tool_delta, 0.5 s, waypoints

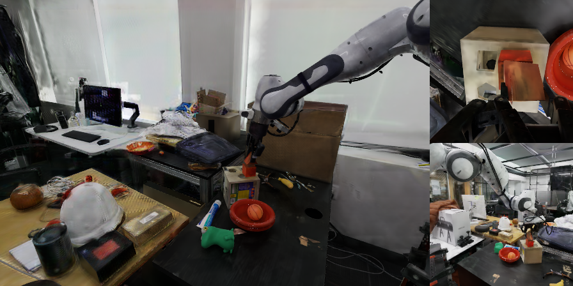R 161 375 824, -12 99 8, 19 10 -98, 41. Camera 604, 0 35 94, 100 -1 0

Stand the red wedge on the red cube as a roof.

R500491514502502500461
